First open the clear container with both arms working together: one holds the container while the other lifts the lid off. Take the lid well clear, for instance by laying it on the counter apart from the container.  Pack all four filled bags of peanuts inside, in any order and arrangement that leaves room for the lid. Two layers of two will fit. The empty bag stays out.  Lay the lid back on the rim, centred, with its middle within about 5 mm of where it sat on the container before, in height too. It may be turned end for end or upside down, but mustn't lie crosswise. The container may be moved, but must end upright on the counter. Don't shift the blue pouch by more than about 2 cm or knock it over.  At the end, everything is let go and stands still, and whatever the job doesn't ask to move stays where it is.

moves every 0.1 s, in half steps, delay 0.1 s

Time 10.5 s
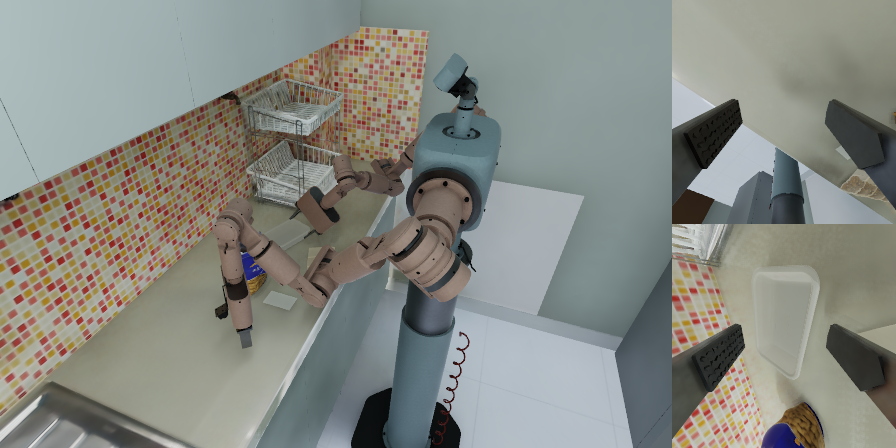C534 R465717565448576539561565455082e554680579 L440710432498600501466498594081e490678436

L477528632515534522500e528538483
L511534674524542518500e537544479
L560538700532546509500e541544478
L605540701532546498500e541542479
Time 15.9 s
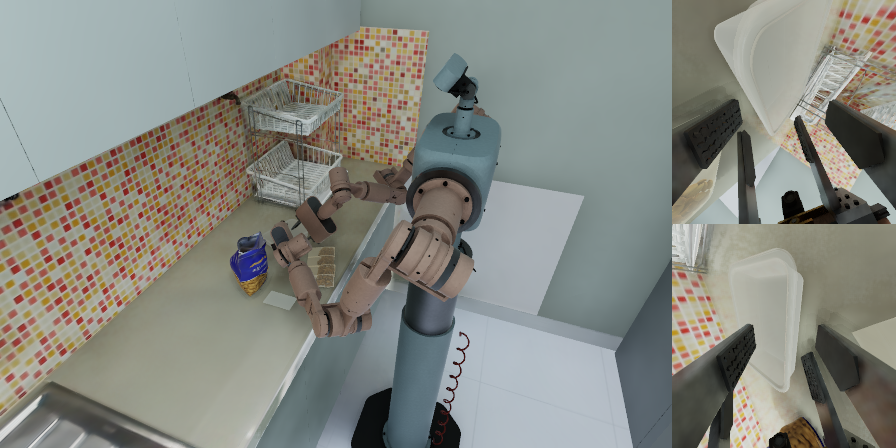C534 R464725563451576543557565450059e557683569 L458723559496542591459416537081e495689422

R498504501501502502500 L499500503
R500504500e507504486 Le480490493
R499506498e507504484 L499502503e479488491
R501508497499502498500 L497502499
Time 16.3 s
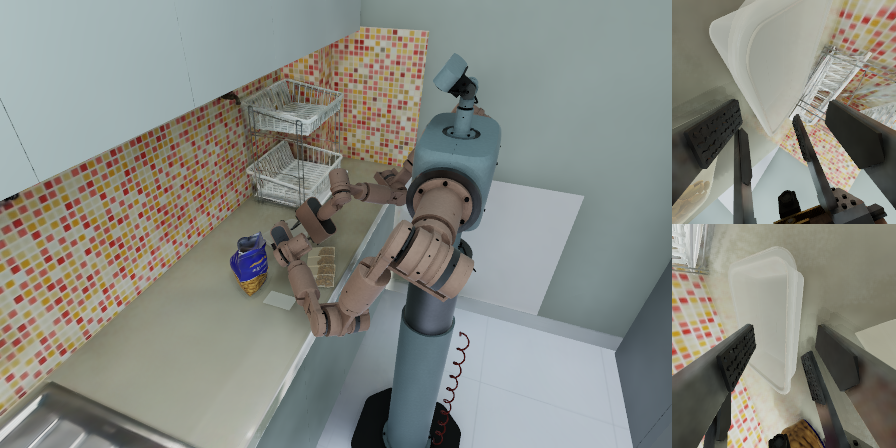C534 R464726563451575543556566450059e558684568 L457723560496542591459417537081e494689422

R499504498 L498502501
R499502498
hold
hold
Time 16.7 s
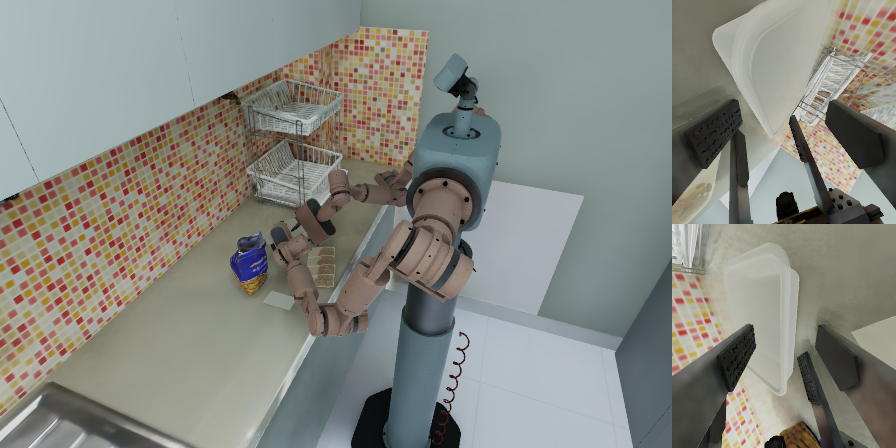C534 R464727563452576544557565449059e558684567 L457723559496542591459417537081e493688422

hold
hold
hold
hold
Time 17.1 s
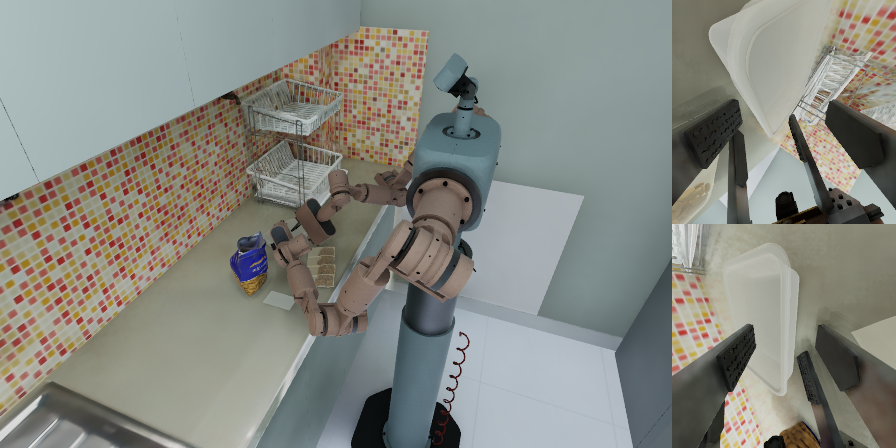C534 R464727563452576544557565449059e558684567 L457723560496542591459416537081e493688422

R499500503500500500460
R500500504500500500460
R500500504500500500464
R501500502500500500477
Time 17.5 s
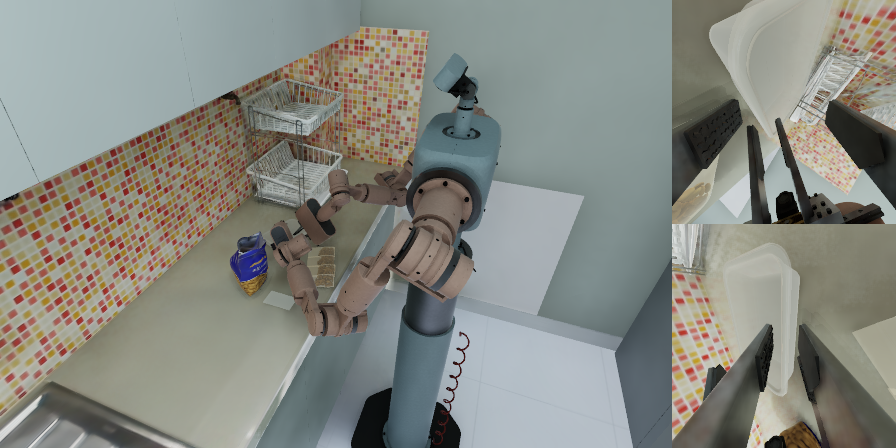C534 R464727563452576544556565449018e558684567 L457723560496542591459416537081e493688422

R500500500500500500489
R500502500500500500490
R500500500500500500490
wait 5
L490496508
L482494514
L485494512
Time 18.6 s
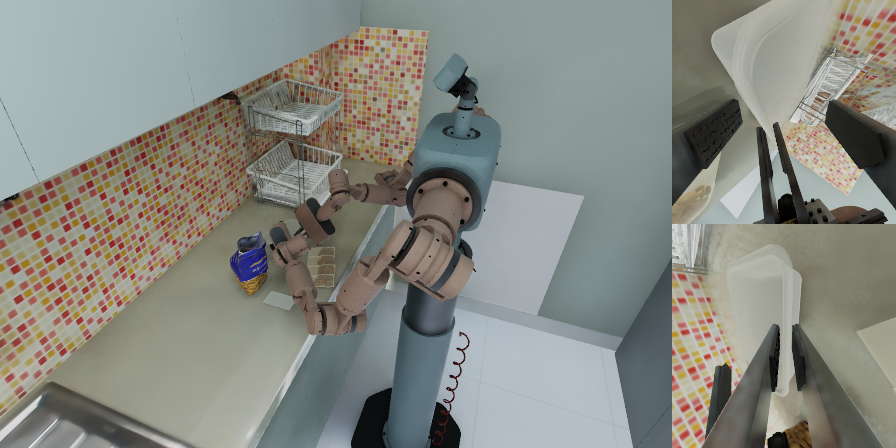C534 R464726563451576544556565449011e558684567 L456724560496542591459417537081e492687422

L492496507
L494498507
L494498507
R500498500497500499490 L497500503e486490497
